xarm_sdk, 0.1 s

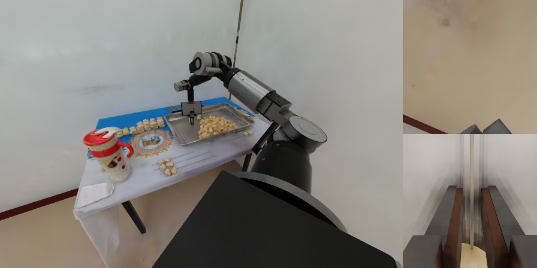R 675 -741 12, 0 -1 -100, 69 72 0, 9. L 415 539 304, -2 -1 -100, -100 0 2, 74. Base. Head -55 36. Camera 105 -46 556, 46 -67 -59, -82 -57 0
right.set_servo_cartesian([675.0, -741.4, 12.1, -179.7, 0.2, 136.0])
right.set_gripper_position(98)
left.set_servo_cartesian([415.4, 538.9, 303.7, 178.8, -0.8, -89.8])
left.set_gripper_position(850)
base.move(0.0, 0.0, 0.0)
head.move(-55.0, 35.5)

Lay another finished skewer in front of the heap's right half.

right.set_servo_cartesian([675.2, -741.3, 12.1, -179.7, 0.2, 135.9])
right.set_gripper_position(65)
left.set_servo_cartesian([415.3, 538.9, 303.8, 178.8, -0.8, -89.8])
head.move(-54.9, 35.5)
